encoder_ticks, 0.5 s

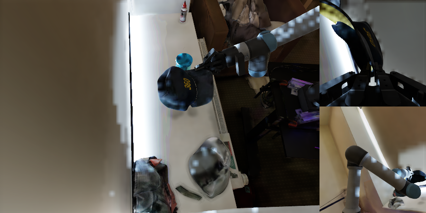R joints -200 -64 122 -217 -53 -83, 674 53 290, 91 30 -28, 36 -23 90, 7. Camera 800 591 975, 3 -45 -89, -100 -8 0
-230,1318,3436,-420,1442,1099,7

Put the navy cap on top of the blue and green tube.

-293,1185,3503,-390,1239,1127,0
